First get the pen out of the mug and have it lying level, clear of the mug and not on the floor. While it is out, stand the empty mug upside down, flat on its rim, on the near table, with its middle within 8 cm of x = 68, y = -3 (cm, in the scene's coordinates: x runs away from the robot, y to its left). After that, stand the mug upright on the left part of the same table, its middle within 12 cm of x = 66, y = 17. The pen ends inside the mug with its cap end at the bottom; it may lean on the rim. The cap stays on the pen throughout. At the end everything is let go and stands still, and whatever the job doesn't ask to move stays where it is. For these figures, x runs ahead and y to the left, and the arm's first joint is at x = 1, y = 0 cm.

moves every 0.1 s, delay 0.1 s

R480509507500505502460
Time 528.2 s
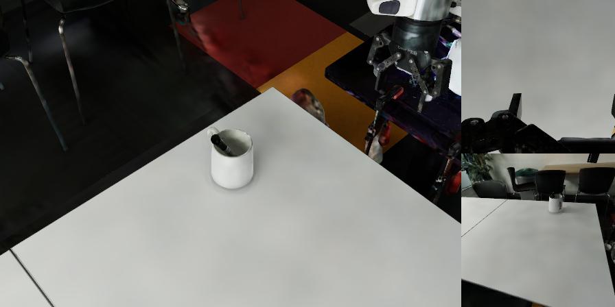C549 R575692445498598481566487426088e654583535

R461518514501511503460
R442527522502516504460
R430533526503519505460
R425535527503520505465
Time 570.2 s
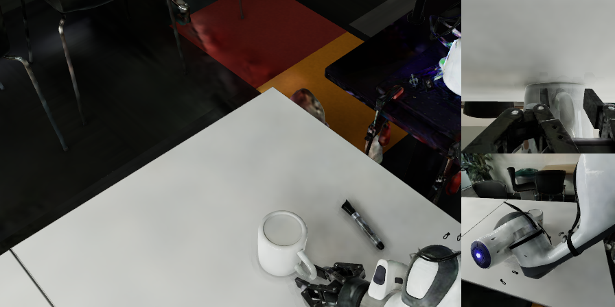C549 R536767401443551564425500433040e631668442

hold
hold
hold
hold
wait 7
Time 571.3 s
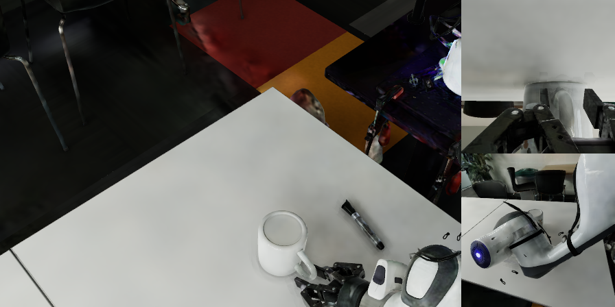C549 R535767401443551564425500434040e631668442

hold
hold
hold
R502501499
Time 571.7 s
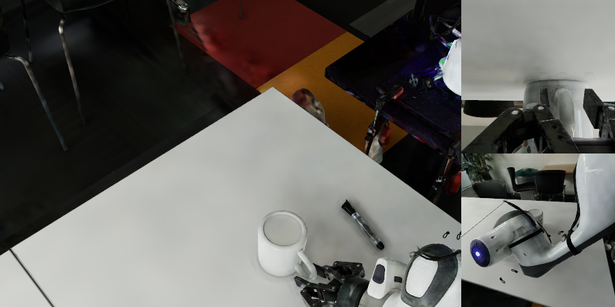C549 R535766401443551564425501434040e631668442

R502502499
R501502499
hold
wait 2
R499500500500500501460
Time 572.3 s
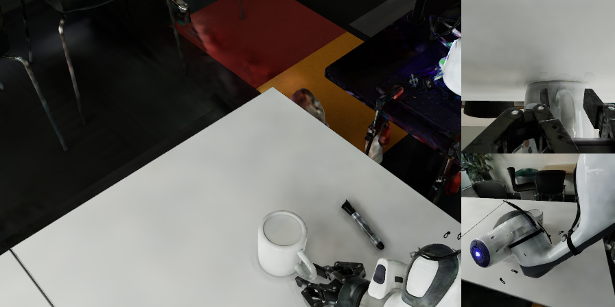C549 R536766401444552564425501434038e631667442

R499500500500500501460
R499500500500500501463
R499500500500500501474
R499500500499500501484
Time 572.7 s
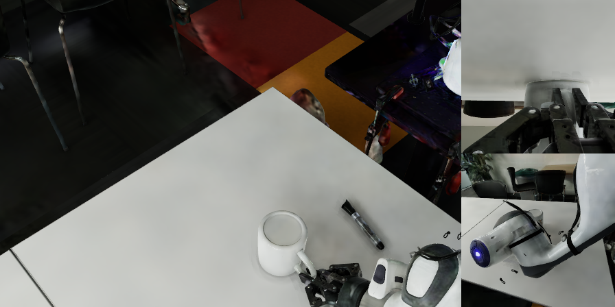C549 R536766401443552564425501434014e631667442

R499500500499500501486
R497493503493500495486
R495486505487500490486
R494478508481501484490
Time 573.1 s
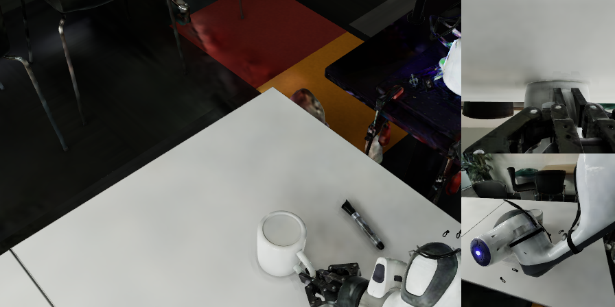C549 R534766401443555561426499433014e631662443

R497471512479502479490
R500469515477502476490
R502468516476502475490
R503470517475502475490
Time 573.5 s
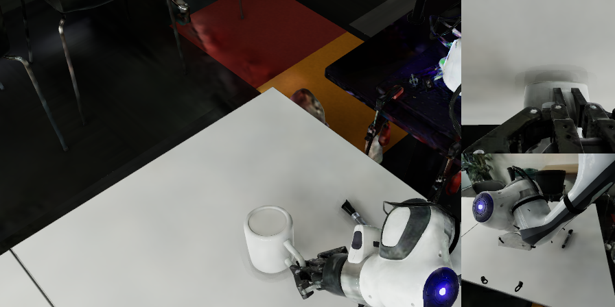C549 R530759403454575548426498432014e627644446

R504472516475502475490
R505474515475501475490
R504476514475501476490
R505476510475501476490
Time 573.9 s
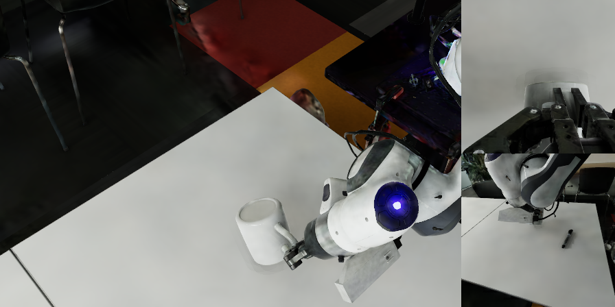C549 R529752407474592528426500433014e619625456

R506476507475501477490
R510477499474501477490
R513477493474501478490
R515476488475501479490
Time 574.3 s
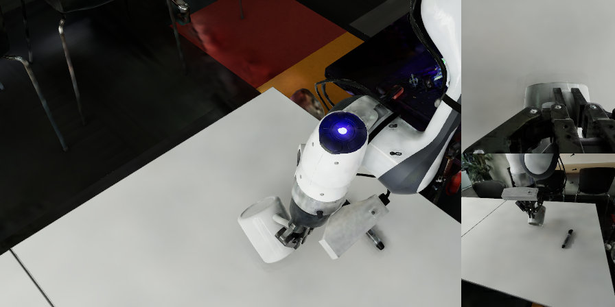C549 R532745407500600502426501433014e609614469

R515476485475501480490
R516477483475501479490
R516478483476501479490
R516479483476501478490
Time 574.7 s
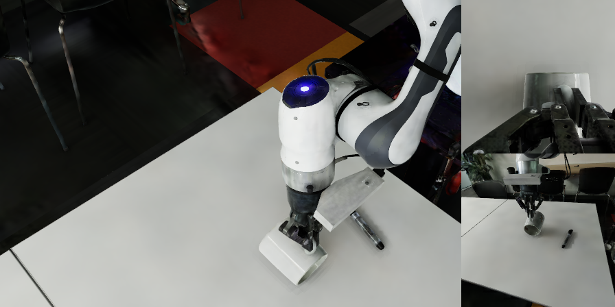C549 R539741401519596479426500432014e602611477

R515480482476501478490
R515481480475501478490
R514481478475501477490
R512483476475501477490
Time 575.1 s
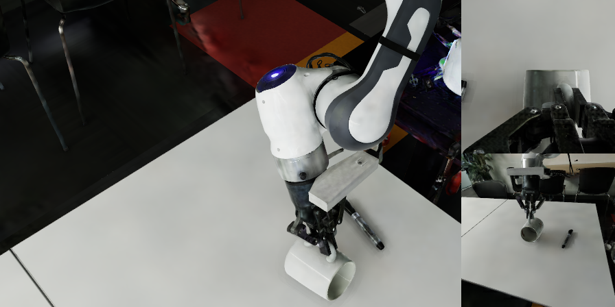C549 R547737396539583460427501431014e596612483

R510486475475501477490
R506489474475502478490
R503490474476502479490
R501491475476503479490
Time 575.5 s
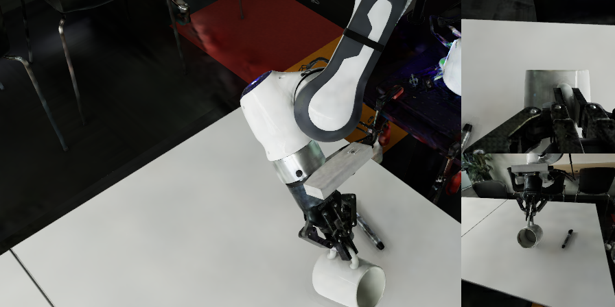C549 R555736391554564446429501430014e589616486

R499491475476503479490
R497491476477503479490
R496491478477503480490
R492491480479503482490
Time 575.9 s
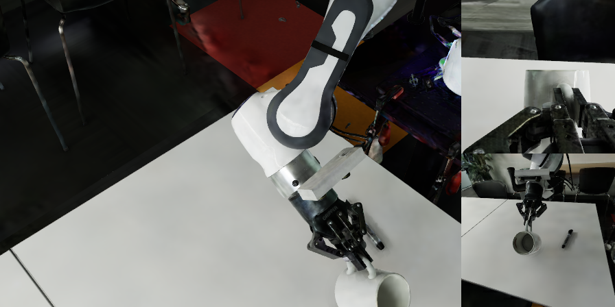C549 R560736386564543437429501429014e582624488

R490491482482504484490
R486490486486504489490
R483490490490504492490
R482489493493504494490
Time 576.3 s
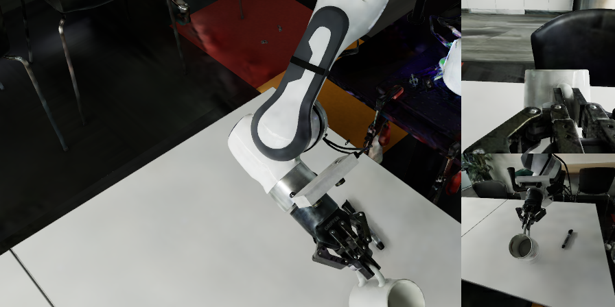C549 R562736384567532434430501429014e578630488

R482488494494504495490
R482488495494504495490
R483489496494504495490
R485493498495504496490
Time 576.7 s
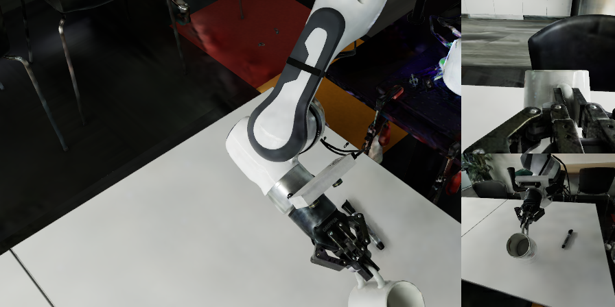C549 R560734383567529432429500430014e578631489

R490497500497502497490
R495500500
hold
R502501499
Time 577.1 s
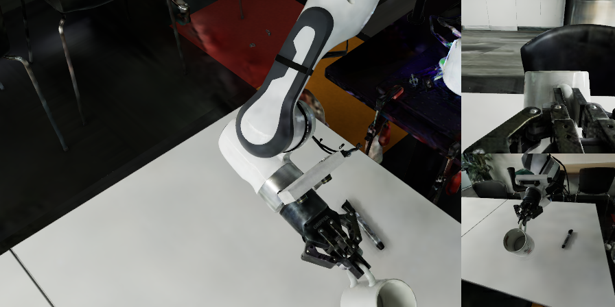C549 R557733383566524429427500432014e576633490

R502501499
R502500499
R502500499
hold
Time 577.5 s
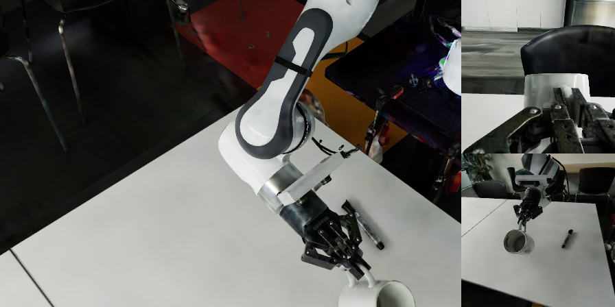C549 R557733382567524429427500431014e576634489

hold
R500501502
R499501502
hold
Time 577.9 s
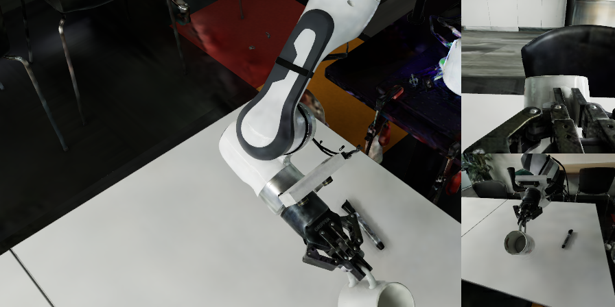C549 R557733382567525430427500431014e576634489

hold
hold
hold
hold
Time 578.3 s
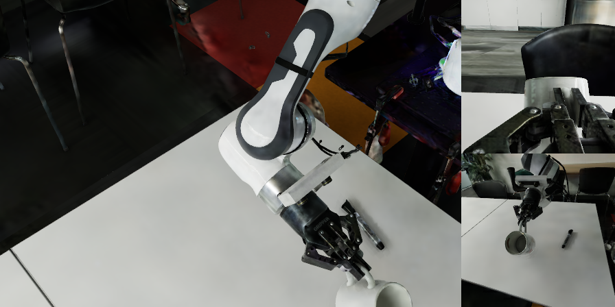C549 R557734382567525430427500431014e576634489

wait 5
R500507502
R499514503
R495518507
R491521510
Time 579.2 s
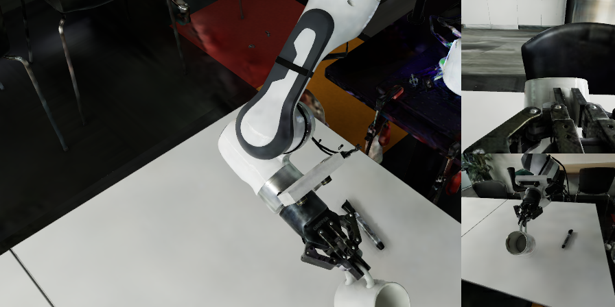C549 R556735384566526430427501432014e576634489

R486523515
R481524518
R477525520
R475530523
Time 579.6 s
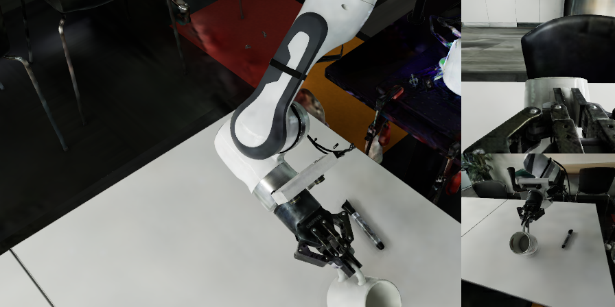C549 R553738387565526429426501432014e575636490

R481529519
R483533519
R487535517
R488537516500497502490
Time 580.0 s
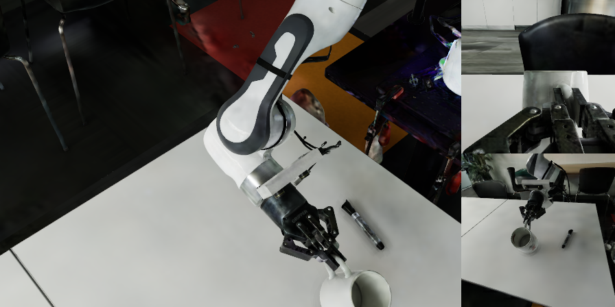C549 R547741392565524428426501433014e573640492

R492535513501497502490
R494535512501497502490
R496534510501497502490
R497534509501497502490
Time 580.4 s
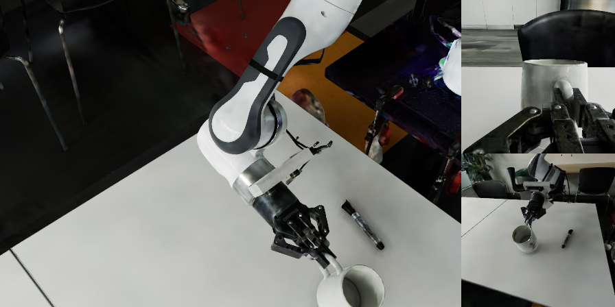C549 R544745395565524428425501433014e571644492

R498533509501497502490
R498532509501497502490
R498531510500497502490
R499529510500497502490
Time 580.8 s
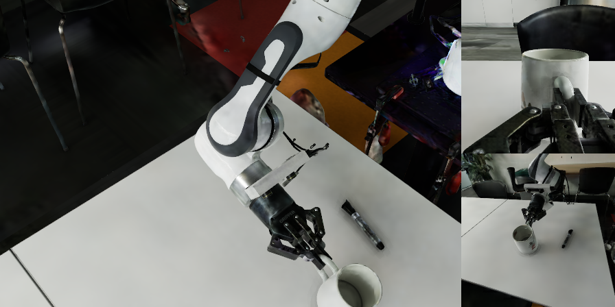C549 R543748396565525428425501434014e571646493

R500526509500497501490
R501523507500497501490
R502521506501497501490
R502520506501497501490
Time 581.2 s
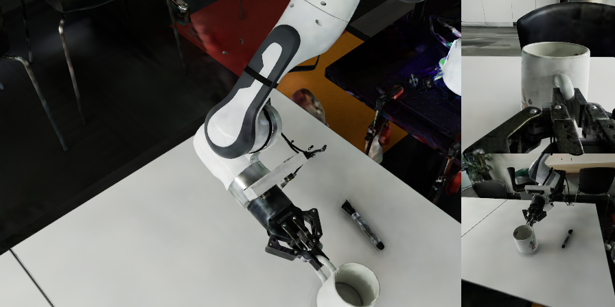C549 R542749396564525428425501434014e570648493

R502519506501497501490
R502517504
R502512502
R501506501
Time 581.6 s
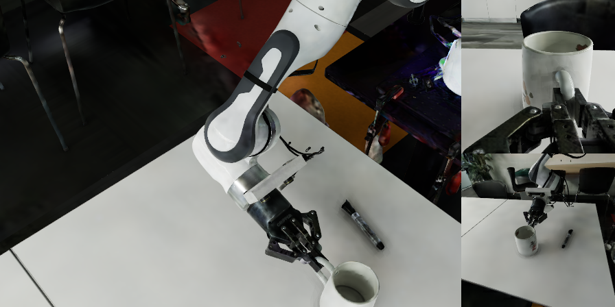C549 R543754398566526430427501432014e570651493

hold
R500497499
R500497499
R500497499
